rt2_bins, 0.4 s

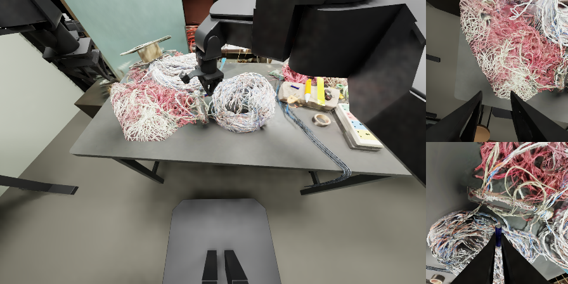R 643 40 81, -2 1 -100, 88 48 -1, 9. L 599 395 178, 17 2 -99, 19 -98 1, 49. Base. Camera 219 27 396, 51 1 -86, -1 -100 -1

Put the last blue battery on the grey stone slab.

0 140 81 145 127 124 89 243 128 128 128 128 128 128 128 128 128 128
